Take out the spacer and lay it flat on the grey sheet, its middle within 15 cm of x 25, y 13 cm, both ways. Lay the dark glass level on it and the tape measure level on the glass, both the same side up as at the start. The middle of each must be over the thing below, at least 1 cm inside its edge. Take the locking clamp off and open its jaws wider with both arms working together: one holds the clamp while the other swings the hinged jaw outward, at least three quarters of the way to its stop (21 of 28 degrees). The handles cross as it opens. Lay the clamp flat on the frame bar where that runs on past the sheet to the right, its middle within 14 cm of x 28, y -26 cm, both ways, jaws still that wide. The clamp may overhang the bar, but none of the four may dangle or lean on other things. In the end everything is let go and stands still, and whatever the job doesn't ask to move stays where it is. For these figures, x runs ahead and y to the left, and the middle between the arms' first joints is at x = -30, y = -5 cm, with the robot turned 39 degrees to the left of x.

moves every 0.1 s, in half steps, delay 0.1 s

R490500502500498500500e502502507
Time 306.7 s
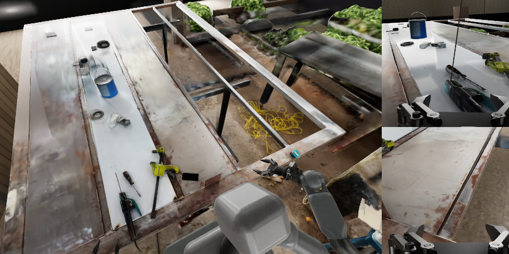C551 R602764388441557557568498573090e657734258 L399762290497527596600500503090e477785194

R465502506500488503500e510510528
R428504509500476506500e519518557
R394502511499466507500e525524586
R369500507499456507500e527524615
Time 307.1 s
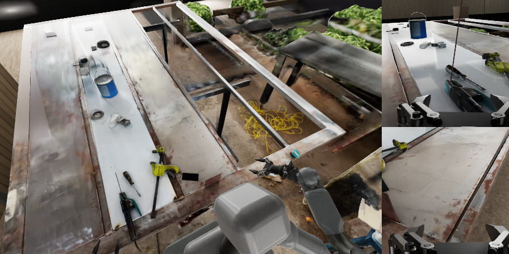C551 R589765389431555547557501582090e660736268 L399762290497527596600500503090e477785194

R354496499502448504500e525518637
R349494489503444500500e518506655
R351492478502440494500e510488667
R364494470503438487500e499468673
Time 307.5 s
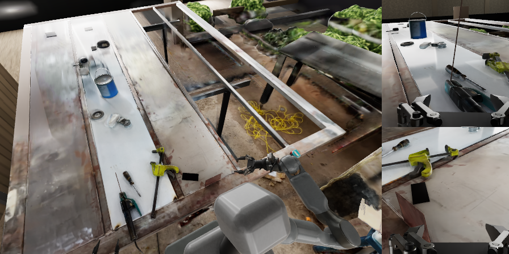C551 R564765387419555522527501596090e663738291 L399762290497527596600500503090e477785194

R386498466506440478500e486448669
R411502464508444473500e475428655
R439502470509448468500e467412637
R463506478509456465500e462402616
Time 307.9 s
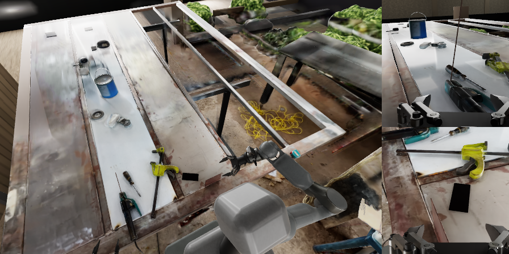C551 R544765381426567491487498599090e661727321 L399762290497527596600500503090e477785194

R485504490509464465500e459400592
R501508493508470467500e459406570
R513502503510478471500e466414547
R515494510510486477500e475432528
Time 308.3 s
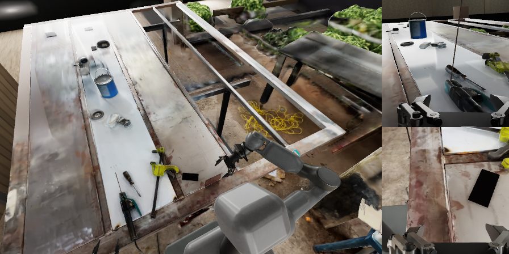C551 R542766378449583479461499592090e653709339 L399762290497527596600500503090e477785194

R509494508506492487500e483458517
R504498504502498494500e493482505
hold
hold
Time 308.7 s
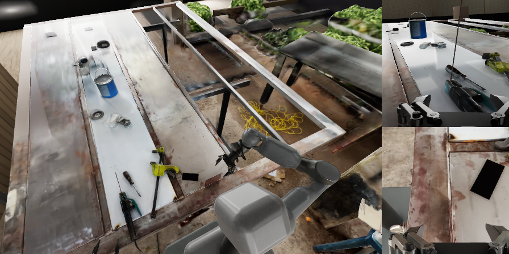C551 R543766379455587480458499591090e650702342 L399762290497527596600500503090e477785194

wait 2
R490520496e495494506
R468562488e485486516
R456596472e476480527
R468586464e479484524
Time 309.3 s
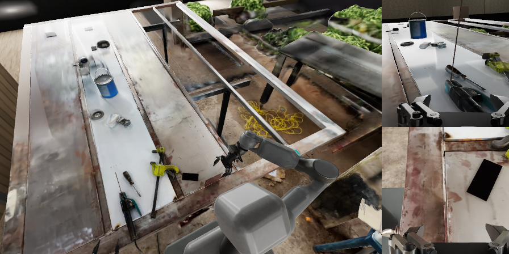C551 R537775378454587482459498591090e649700344 L399762290497527596600500503090e477785194

R487544475e488492513
R497512492
hold
hold
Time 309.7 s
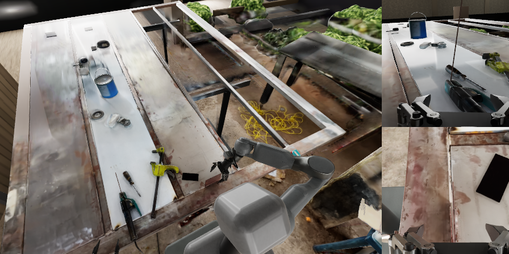C551 R536781375455587480459500591090e647699346 L399762290497527596600500503090e477785194

hold
R497500500501498501460
R499500499501498501460
R500500500500500500460
R500500500500500500460
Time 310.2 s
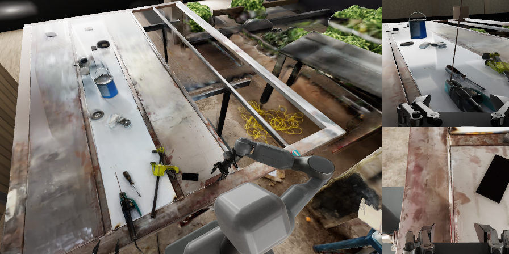C551 R536781375455587480458499591049e647699346 L399762290497527596600500503090e477785194

R500500500500500500460
R500500500500500500465
R500500500500500500481
hold
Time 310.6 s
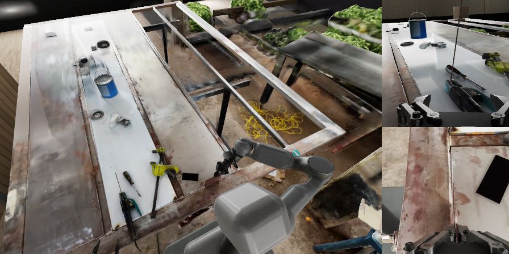C551 R535781375455587480458499591003e647699346 L399762290497527596600500503090e477785194

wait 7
R500496500
R500494500
R500492500
R500490500
R500488500
R500488500
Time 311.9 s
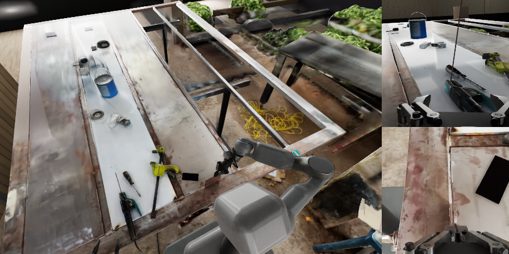C551 R536780375455587480458499591002e647699346 L399762290497527596600500503090e477785194

R500492500
R499494501
R499496501
hold
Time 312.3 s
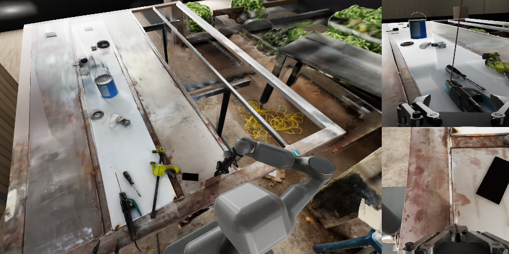C551 R536779375455587480458499591002e647698346 L399762290497527596600500503090e477785194

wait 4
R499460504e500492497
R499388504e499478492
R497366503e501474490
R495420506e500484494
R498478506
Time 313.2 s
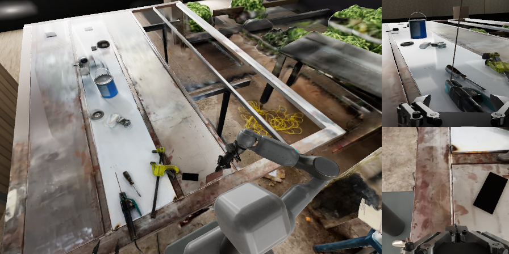C551 R535759375455587480458499591002e647695345 L399762290497527596600500503090e477785194

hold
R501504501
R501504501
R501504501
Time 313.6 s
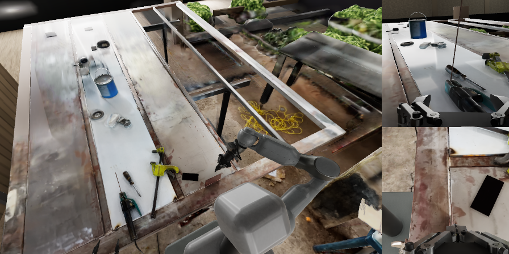C551 R535759375455587480458499591000e647695344 L399762290497527596600500503090e477785194

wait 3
R500520500500500500530
R500538500500500500530
R501556496499500499523
R501560496499500499506
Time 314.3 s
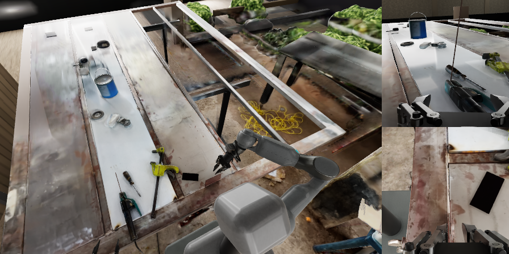C551 R535766376455587481458498591028e647696345 L399762290497527596600500503090e477785194

R502548494
R502538494e497492500
R501534496e497488500
R501528496
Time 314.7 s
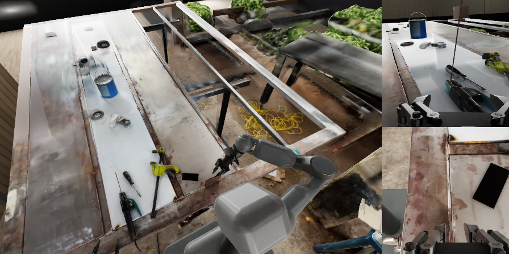C551 R536774376455587480458499591029e647696345 L399762290497527596600500503090e477785194

R498520496
R498518496
R500516497
R500514497
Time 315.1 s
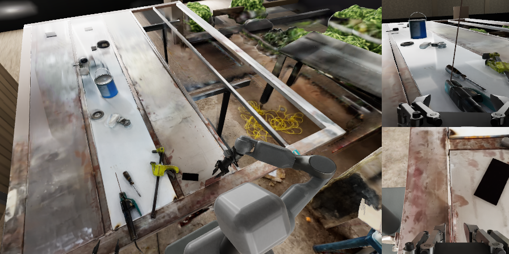C551 R535778376455587480458499591029e646696346 L399762290497527596600500503090e477785194

R500512497
R500512497
R500512497
R501510499
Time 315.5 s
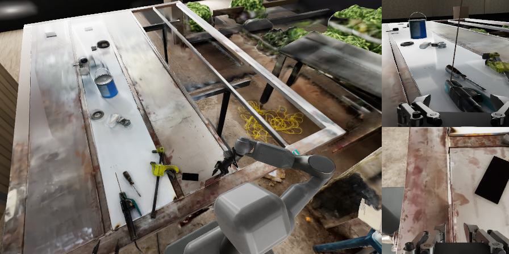C551 R535780376455587480458499591029e646696346 L399762290497527596600500503090e477785194

R500506497
Re499490499
hold
hold
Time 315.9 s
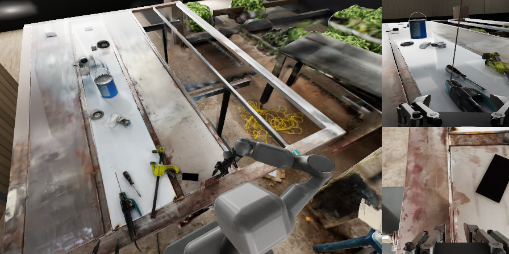C551 R536781375455587480458500591029e646695346 L399762290497527596600500503090e477785194

hold
hold
R500500500500500500471
R500500500500500500471
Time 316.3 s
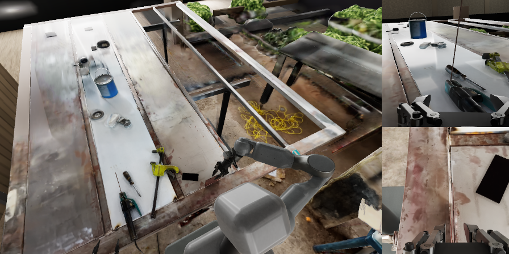C551 R535781375455587480458499591018e645695346 L399762290497527596600500503090e477785194

R500500500500500500482
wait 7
R500498500
R500496500
R500492500
R500492500
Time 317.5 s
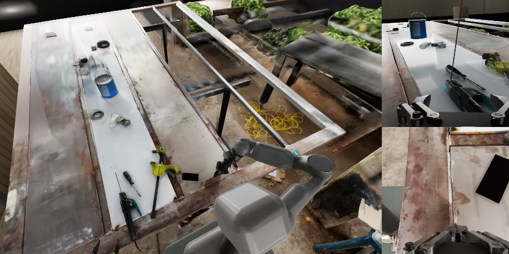C551 R535781375455587480458499591002e645695346 L399762290497527596600500503090e477785194

R500490500
R500490500
R500490500
R501492501
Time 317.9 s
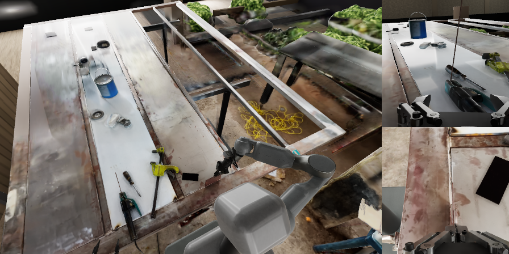C551 R536779375455587480458500591002e646694346 L399762290497527596600500503090e477785194

R500494503
hold
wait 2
R499494501
R500490500
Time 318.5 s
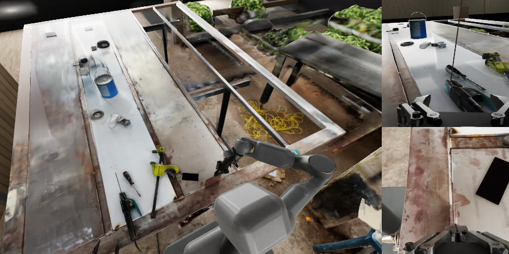C551 R536778375455587480458500591002e646694346 L399762290497527596600500503090e477785194

R500488500
R499486501
R499486501
R500484503
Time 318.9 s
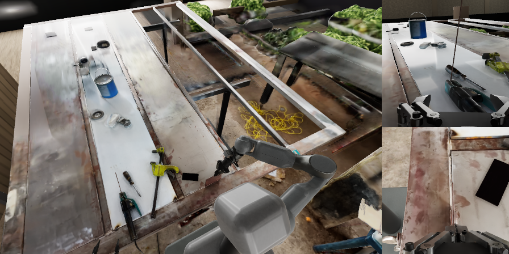C551 R536776375455587480458500591002e646694345 L399762290497527596600500503090e477785194

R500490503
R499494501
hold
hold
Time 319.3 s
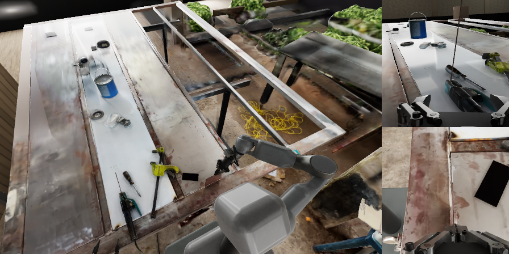C551 R536775375455587480458499591002e646694345 L399762290497527596600500503090e477785194

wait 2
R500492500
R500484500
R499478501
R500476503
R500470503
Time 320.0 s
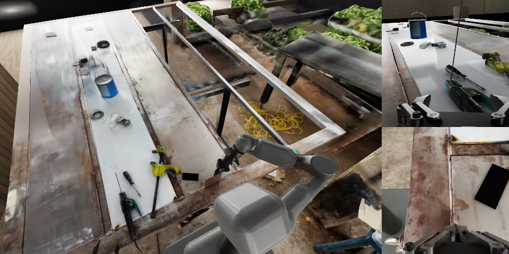C551 R536771375455587480458500591000e646693345 L399762290497527596600500503090e477785194

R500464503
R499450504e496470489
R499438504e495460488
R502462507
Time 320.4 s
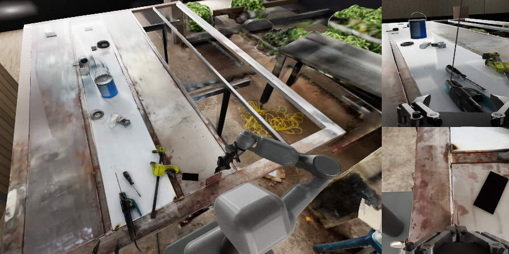C551 R535761374455587479458500591000e646690344 L399762290497527596600500503090e477785194

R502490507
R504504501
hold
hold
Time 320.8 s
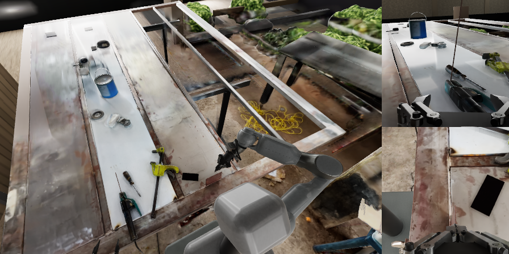C551 R536760375455587480458499591000e646688343 L399762290497527596600500503090e477785194

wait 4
R501528501500500500530
R503554503500500500530
R505566497497500500523
R504556496497500500507
R503546497
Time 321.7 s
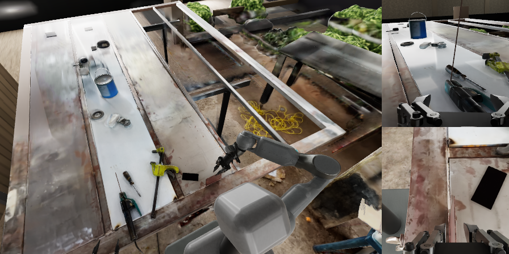C551 R536770376455587480458499591029e646690344 L399762290497527596600500503090e477785194

R501536496
R501528496e496494502
R500524497e496490502
R500518497
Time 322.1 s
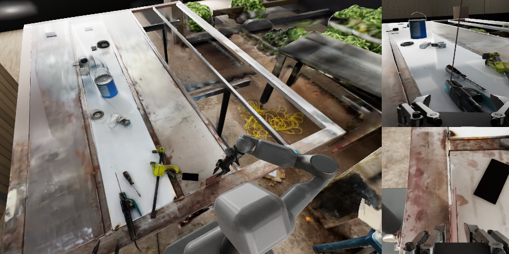C551 R537776376455587480459500591029e646691344 L399762290497527596600500503090e477785194

R497514497
R498514496
R500514497
R500512497
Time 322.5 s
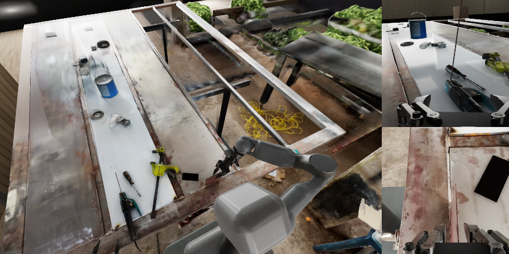C551 R537779376455587480458500591029e645691345 L399762290497527596600500503090e477785194

R499512499
R499510499
R499506499
hold
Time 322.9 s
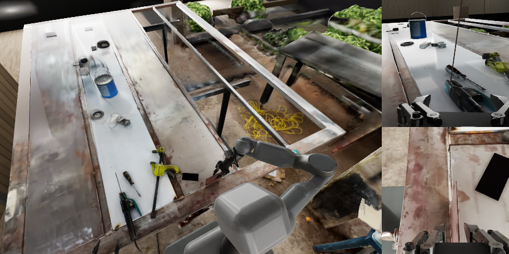C551 R537780376455587480458500591029e645691345 L399762290497527596600500503090e477785194

hold
hold
hold
R499500499501498501470
R499500499501500501470
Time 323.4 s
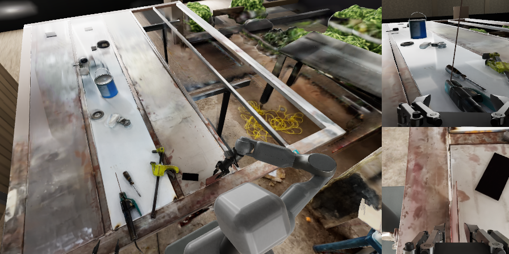C551 R537781376455587480458500591024e645691345 L399762290497527596600500503090e477785194

R500500497500500500481
hold
hold
hold
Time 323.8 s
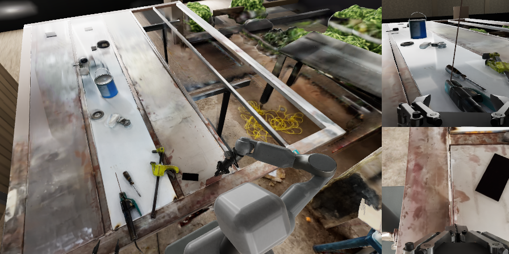C551 R537781376455587480458499591002e645691345 L399762290497527596600500503090e477785194

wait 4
R500498500
R499494501
R499490501
R499488501
R499486501
R499484501
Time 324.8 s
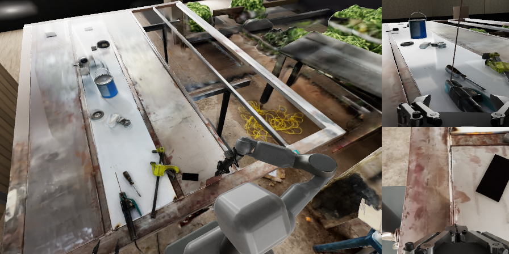C551 R537779376455587480458499591002e645691345 L399762290497527596600500503090e477785194

R499480501
R499478501
R497478503
R497480503
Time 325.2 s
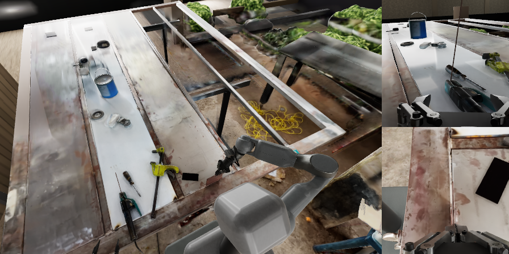C551 R537776375455587479458500591002e645690344 L399762290497527596600500503090e477785194

R499480504
R499480504
R497486503
R497492503
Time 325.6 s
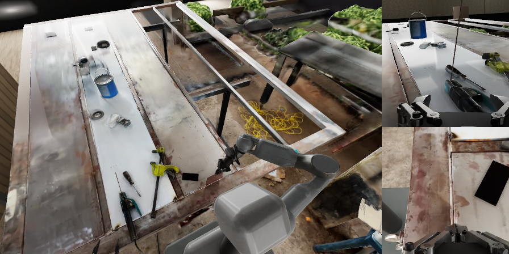C551 R537773376455587480458499591002e646690344 L399762290497527596600500503090e477785194

R499496501
R499496501
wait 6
R500500506501500501498e504506498
R500502521507500507498e512520492
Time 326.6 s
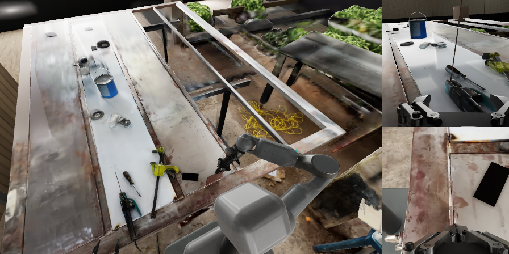C551 R537772376455587480458499591002e647691343 L399762290497527596600500503090e477785194

R501506541516498515498e525542484
R504506559525498520498e534562477
R506506572530498524498e539582471
R503504578534496528498e539600465
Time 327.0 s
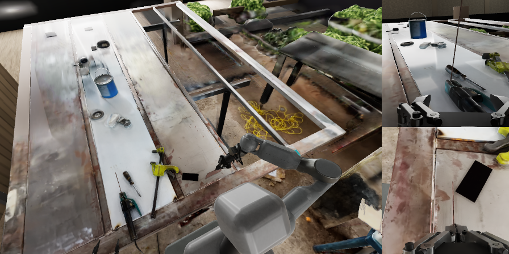C551 R538773388445584494456478587002e652702339 L399762290497527596600500503090e477785194

R503506581536498529498e536616460
R502504576537498530498e528628453
R504508568539498529498e520634448
R498506560539496529498e505640449
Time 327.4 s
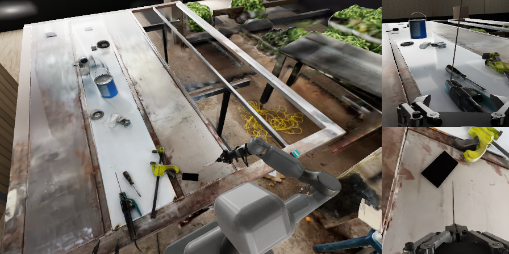C551 R539774402433573512459449576002e657721332 L399762290497527596600500503090e477785194

R493504550537496528498e493638448
R490510539534498525498e481632449
R483510525531496522498e472624451
R480512514528496520498e465610455
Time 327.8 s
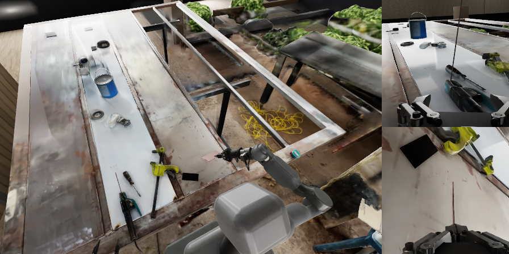C551 R538777413421554529467422554002e654749322 L399762290497527596600500503090e477785194

R479510508524496516498e462594461
R479510500518496513498e464576468
R480506501512498511498e470558476
R486504498507498507498e481534486
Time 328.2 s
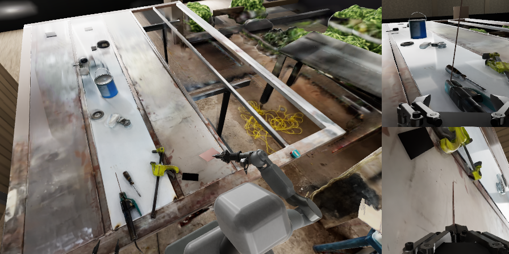C551 R535779414416543533472413541002e649764316 L399762290497527596600500503090e477785194

R491500498e490516494
R496498499
hold
hold
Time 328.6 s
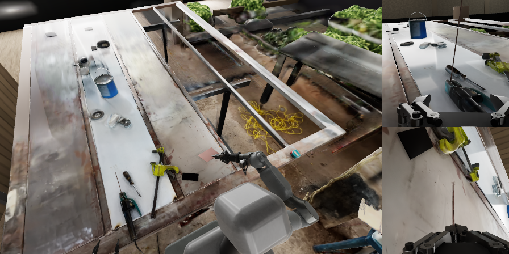C551 R534779414415541534473412539002e647767314 L399762290497527596600500503090e477785194

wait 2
R499512499e498502496
R499536499e498506490
R500546497e496508489
R501532496e498504493
R501510499
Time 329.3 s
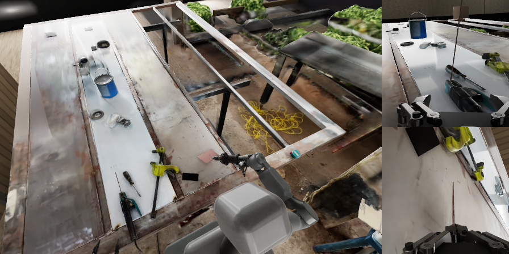C551 R534785414415541534473412539002e646768313 L399762290497527596600500503090e477785194

hold
hold
hold
R500502500500500500540
R500502500500500500540
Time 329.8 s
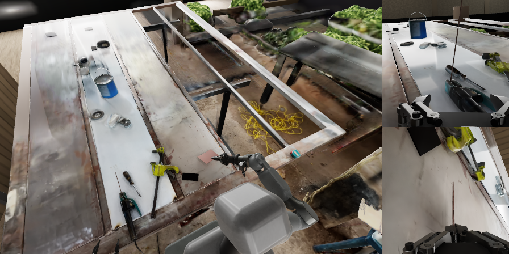C551 R534785414415541534473412539010e646768313 L399762290497527596600500503090e477785194

R500502500499500499540
R500502500499500499540
R500502500500500500540
R500500500500500500534
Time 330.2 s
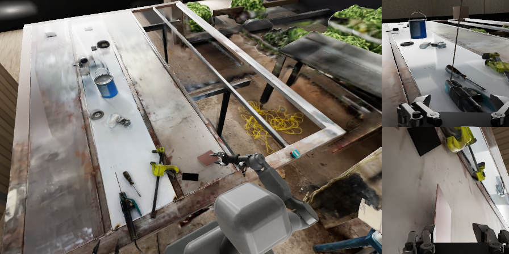C551 R534785414415541533473412539062e646768313 L399762290497527596600500503090e477785194

R500500500500500500519
R500500500500500500508
hold
hold
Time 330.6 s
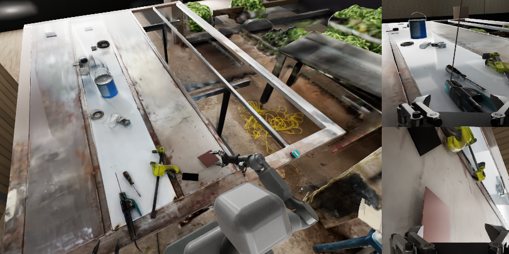C551 R534785414415541533473412539089e647768313 L399762290497527596600500503090e477785194

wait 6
R501500499e504494501
R504498496494498498500e518474510
R509498492491496495500e531444525
R515500492488494489500e543414536
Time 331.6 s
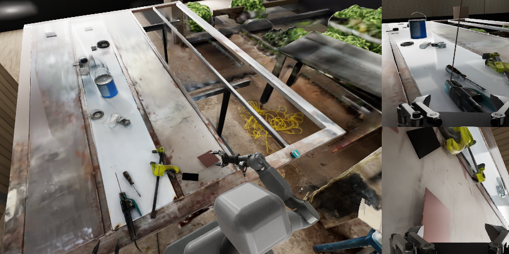C551 R534785413415542532473413541089e648764315 L399762290497527596600500503090e477785194

R516502488482494487500e545390545
R518502489482494484500e541368553
R518504489480496480500e530352559
R516508491477498477500e515340564
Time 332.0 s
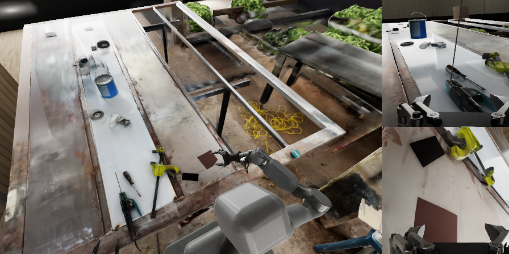C551 R537783411418553521465423553089e656739325 L399762290497527596600500503090e477785194

R512506492477498477500e498338565
R510510495479500476500e480344562
R504516496482500476500e464360559
R504510498485502478500e458376548
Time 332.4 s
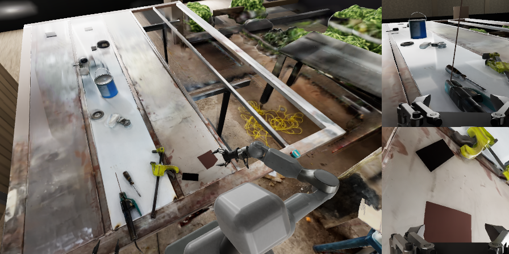C551 R538784409426566511456439565089e654710337 L399762290497527596600500503090e477785194

R502504504489504479500e454396540
R501508501492502485500e461422529
R501508499495500490500e473454519
R504508501497500495500e488480508
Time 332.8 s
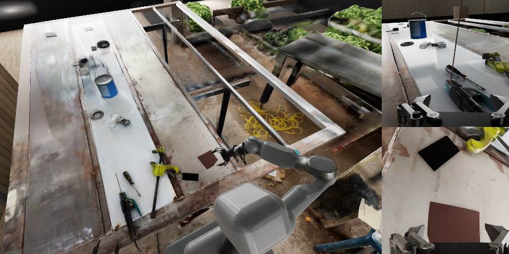C551 R537784409432573509452447570089e648695343 L399762290497527596600500503090e477785194

R503506500
hold
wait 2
R499500501e500498500
R493492505500504500500e495490503
